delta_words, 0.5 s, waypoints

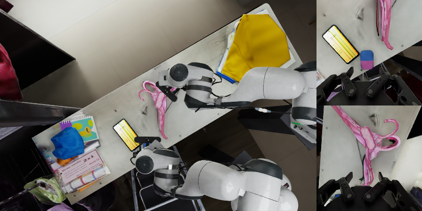R 94 1374 172, 5 100 1, -73 3 68, 89. L -50 1404 -177, 1 100 1, 100 -1 -1, 90. Camera 1472, 0 100 4, 100 0 0

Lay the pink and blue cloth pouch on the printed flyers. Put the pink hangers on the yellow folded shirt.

R left 10 down 50 away 1 ccw 2 close 9 L left 5 down 52 near 1 tipnear 1 ccw 2 tipleft 1 close 8
